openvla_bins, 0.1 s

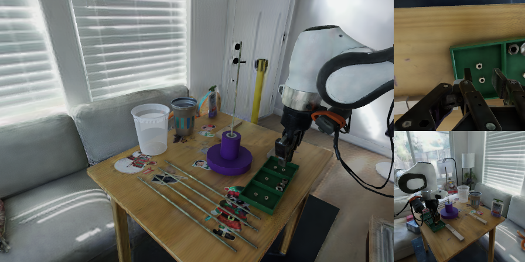R 252 82 654, -2 87 49, -71 34 -62, 32. Camera 424, 2 -88 -48

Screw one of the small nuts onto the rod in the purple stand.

128 128 128 128 128 128 93
